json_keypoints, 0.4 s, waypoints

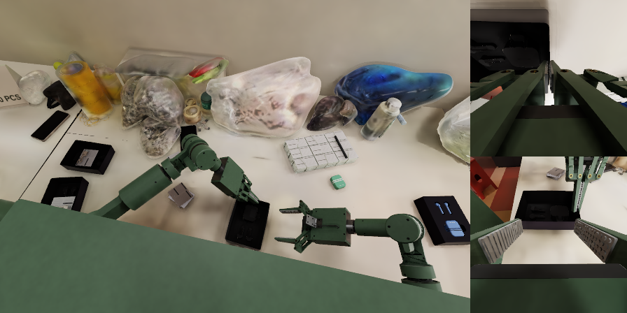R 337 -86 86, 4 77 -64, 100 -5 0, 85. L 422 5 43, -4 -57 -82, 100 -7 0, 2. Base. Head 12 58. Camera 116 12 828, 52 11 -85, 20 -98 0
{"right": {"points": [332.3, -178.2, 162.8, 284.7, -83.6, 85.9, 389.1, -89.0, 85.6]}, "left": {"points": [427.4, 73.8, 141.3, 433.5, 4.5, 42.9, 411.5, 6.0, 42.9]}, "base": [0.0, 0.0, 0.000], "head": [0.211, 1.014]}

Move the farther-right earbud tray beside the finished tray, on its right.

{"right": {"points": [332.7, -178.2, 162.8, 284.9, -83.7, 85.9, 389.3, -89.0, 85.6]}, "left": {"points": [427.1, 74.3, 150.9, 432.2, 5.2, 52.4, 412.2, 6.6, 52.5]}, "head": [0.210, 1.013]}
